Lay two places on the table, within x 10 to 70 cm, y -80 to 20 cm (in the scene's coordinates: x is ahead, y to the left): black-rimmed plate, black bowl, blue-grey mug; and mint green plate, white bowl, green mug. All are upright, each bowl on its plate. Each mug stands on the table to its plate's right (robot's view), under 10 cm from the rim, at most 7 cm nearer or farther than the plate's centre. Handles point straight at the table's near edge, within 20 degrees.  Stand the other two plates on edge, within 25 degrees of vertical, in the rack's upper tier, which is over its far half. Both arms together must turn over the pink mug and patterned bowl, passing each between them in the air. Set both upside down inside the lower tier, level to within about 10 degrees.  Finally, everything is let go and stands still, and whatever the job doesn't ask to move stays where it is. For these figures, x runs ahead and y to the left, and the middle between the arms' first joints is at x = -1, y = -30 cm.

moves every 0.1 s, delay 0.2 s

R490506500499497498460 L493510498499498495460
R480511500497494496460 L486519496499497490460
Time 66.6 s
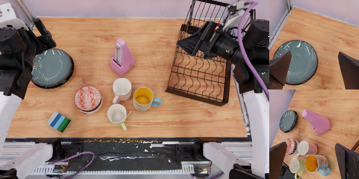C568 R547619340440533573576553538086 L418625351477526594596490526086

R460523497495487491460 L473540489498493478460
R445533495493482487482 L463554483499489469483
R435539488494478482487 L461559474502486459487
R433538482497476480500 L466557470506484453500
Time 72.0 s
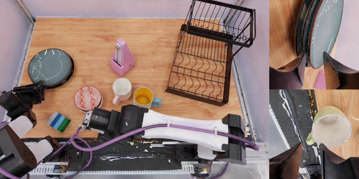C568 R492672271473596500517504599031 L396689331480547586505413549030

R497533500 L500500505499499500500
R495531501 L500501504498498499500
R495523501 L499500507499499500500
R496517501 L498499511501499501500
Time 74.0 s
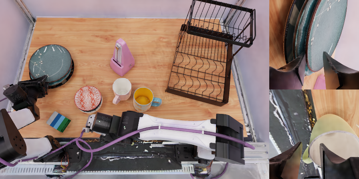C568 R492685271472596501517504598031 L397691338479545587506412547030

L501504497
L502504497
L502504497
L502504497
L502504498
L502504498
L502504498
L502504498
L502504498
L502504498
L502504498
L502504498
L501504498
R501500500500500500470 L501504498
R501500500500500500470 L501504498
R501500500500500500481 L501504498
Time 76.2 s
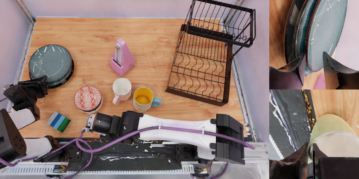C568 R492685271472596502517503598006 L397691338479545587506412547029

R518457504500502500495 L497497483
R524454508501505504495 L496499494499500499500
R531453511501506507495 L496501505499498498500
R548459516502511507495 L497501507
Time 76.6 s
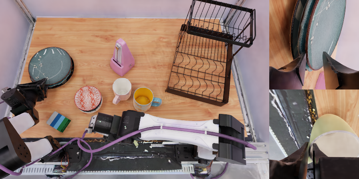C568 R498681270479598500518504598006 L397690334481546587508413548029

R565470518501514504495 L497501507
R578482520500517500495 L495500505
R581487522500519499495 L495500504500497499500
R577489528500521500495 L495500504499497499500
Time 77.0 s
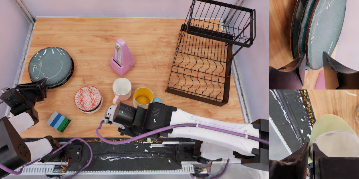C568 R516671275474597504530504595006 L397690334481546587507412548029

R574490532501521501495 L495500504499497499500
R566493538501516501495 L495500504499497499500
R559496540501511501495 L495500504499497499500
R546502538501504501495 L495500504499497499500
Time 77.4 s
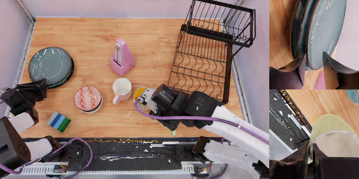C568 R538669284476597511554504584006 L397690334481546587507412548029

R535507535502499502495 L495500504499497499500
R519518524502495502495 L495500504499497499500
R506527516502493503495 L495500504499497499500
R497531513504493503495 L495500504499497499500
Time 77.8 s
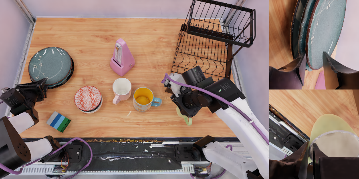C568 R555670295480597513568504574006 L397690334481546587507412548029

R493529514505494504495 L495500504499497499500
R492519517507496504495 L495500504499497499500
R492511518508497505495 L495500504499497499500
R492507518508497504495 L495500504499497499500
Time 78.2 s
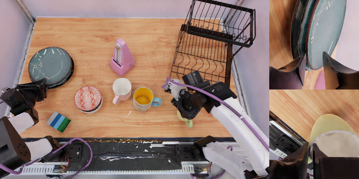C568 R557682294480598508565506576006 L397690334481546587507412548029

R493506516507497504495 L495500504499497499500
R494504514506497503495 L495500504499497499500
R495504513505498503495 L495500504499497499500
R495503512504498503495 L495500504499497499500
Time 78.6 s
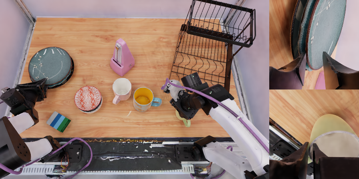C568 R556684295479597511564505576006 L397690334481546587507412548029

R495503512504498503495 L495500504499497499500
R495503512504497502495 L495500504499497499500
R495503512504497502495 L495500504499497499500
R495503512504497503495 L495500504499497499500
R495503512504498503495 L495500504499497499500
R495503512504498502535 L498504492498498498500
R495503512504497502535 L502509480496500497500
R495502512504497502530 L501504486498499498500
R496500509503498502500 L499499496500498499500
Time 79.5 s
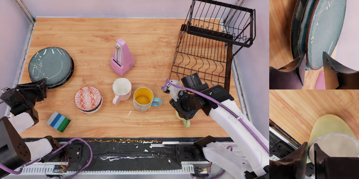C568 R556685296478597512564505577038 L397690334481545587508412547029

R498487505 L498501502499498499500
R500475502 L498503503498497498500
R499457506500502502500 L496503502498497498500
R497443509501504503500 L496503502498497498500
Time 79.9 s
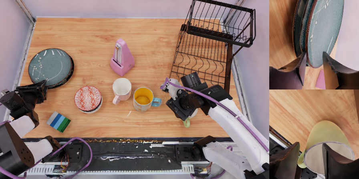C568 R555684298477596515562503578040 L397690332481545587508412547029

R487447524504511510500 L496503502498497498500
R479458535506517517500 L496503502498497498500
R471464552508524526500 L496503502498497498500
R463462569513528533500 L496503502498497498500
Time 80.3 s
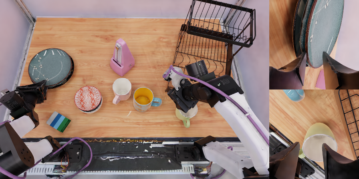C568 R552670306470593523566503575040 L397690332481545587508412547029

R460448582517528539500 L496503502498497498500
R459437587520527543500 L496503502498497498500
R463423587521523546500 L496503502498497498500
R466414584522520547500 L496503502498497498500
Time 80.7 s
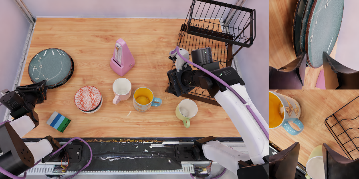C568 R543663325454579541580518557040 L397690332481545587508412547029

R473403577522514549500 L496503502498497498500
R478394571523510549500 L496503502498497498500
R486386559524504549500 L496503502498497498500
R491381548524499547500 L496503502498497498500
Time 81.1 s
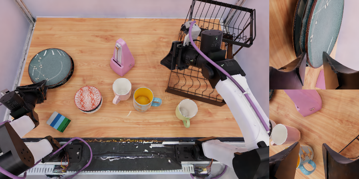C568 R535646347437547562578544546040 L397690332481545587508412547029

R492391531523494541500 L496503502498497498500
R492402518522491534500 L496503502498497498500
R483431505517491524500 L496503502498497498500
R476454499513493516500 L496503502498497498500
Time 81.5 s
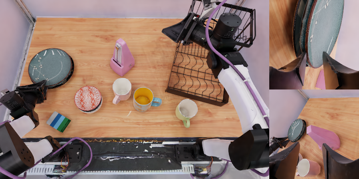C568 R533623361427509567557563553040 L397690332481545587508412547029

R481468497509496510500 L496503502498497498500
R486477497506498507500 L496503502498497498500
R493485498503499505500 L496503502498497498500
R497489500502500504500 L496503502498497498500
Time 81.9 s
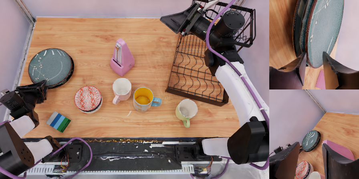C568 R528614361422494563546563563040 L397690332481545587508412547029

R497492501501501503500 L496503502498497498500
R497494501 L496503502498497498500
R497495501 L496503502498497498500
R498497501 L496503502498497498500
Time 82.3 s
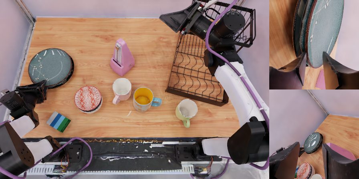C568 R527612361422492562545563564040 L397690332481545587508412547029

R500497502 L496503502498497498500
R501498502 L496503502498497498500
R501499502 L496503502498497498500
L496503502498497498500
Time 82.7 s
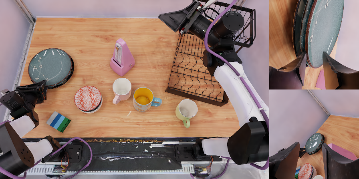C568 R527612361423491563544564564040 L397690332481545587508412547029

L496503502498497498500
L496503502498497498500
L496503502498497498500
L498502500498497498500
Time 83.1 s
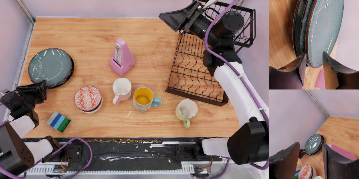C568 R527611361423491563544564563040 L397690332481545587508412547029

L500502498497497497500
L498499500498497498500
L497495503499497498500
L495493508500497499500
L494492512
L494491513501497499500
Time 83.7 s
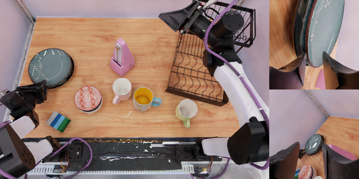C568 R527611361423491563544564563040 L398690332481546587508413548029

L494490514501497499500
L493489517503497500500
L493488521505497500500
L493490524506497500500
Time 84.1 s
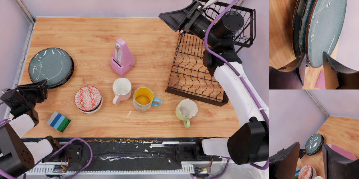C568 R527611361423491563544564563040 L398690333481548586508414550029

L492492525506497501500
L494501516504496500500
L495509506501496500500
L495508502501496500500
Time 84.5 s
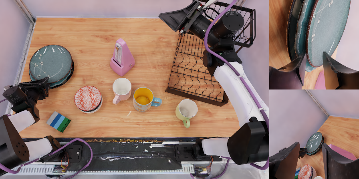C568 R527611361423491563544564563040 L399691337483547587507413549029

L495507500500496500500
L495507500498496499500
L496507499497496499500
L496507499497496499500
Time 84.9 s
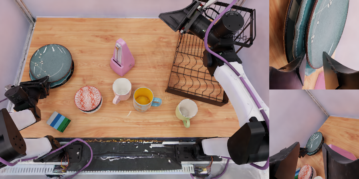C568 R527611361423491563544564563040 L399691338482544588508412546029

L496507499497496499500
L496507499497496499500
L495507499497496499500
L496506493497497499500
L496504486497498500500
L494499485497499500500
L492493487498499500500
L492498495498498499500
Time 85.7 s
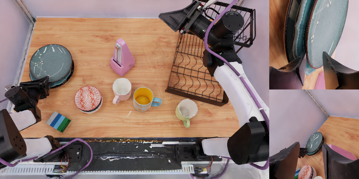C568 R527611361423491563544564563040 L399691336482544588508412546029

L495503503498497498500
L496504505499497499500
L496503505499497499500
L494502503498496499500
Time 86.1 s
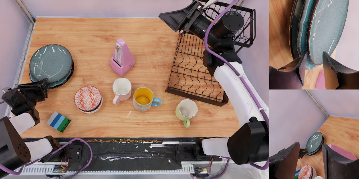C568 R527611361423491563544564563040 L398691335482545587508412547029

L494503502498496499500
L494503502498496499500
L494502502498496499500
L494503502498496499500
L494503502498496499500
L495503502498496499500
L497504501498496499500
L496504501498496499500
L496504501498497498500
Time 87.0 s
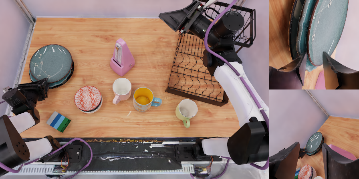C568 R527611361423491563544564563040 L398691335481545587508412547029

L496504501498497498500
L496504501498497498500
L497504501498497498500
L496504501498497498500
L496504501498497498500
L496504501498497498500
L497504501498497498500
L497505501498497498500
L497505501498497498500
L497505501498497498500
L497505500498497498500
